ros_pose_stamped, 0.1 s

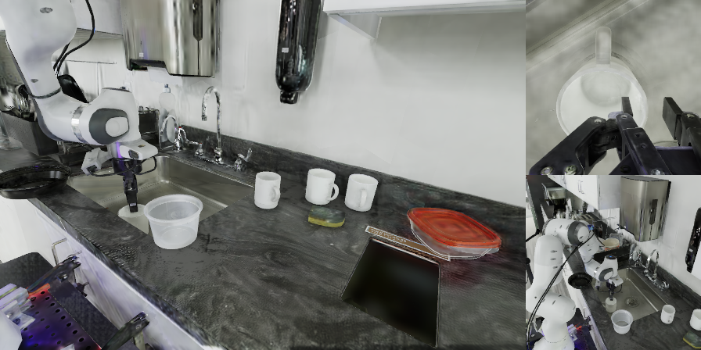R 415 232 85, 1 0 -100, 50 87 0, 32. Camera 24 -474 499, 79 49 -37, 55 -83 7
pose: {position: {x: 0.4149, y: 0.2325, z: 0.0846}, orientation: {x: 0.260, y: 0.966, z: 0.001, w: 0.003}}
gripper: {position: 0.0323}

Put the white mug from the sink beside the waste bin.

pose: {position: {x: 0.4133, y: 0.2314, z: 0.0761}, orientation: {x: 0.265, y: 0.964, z: 0.000, w: 0.002}}
gripper: {position: 0.0316}
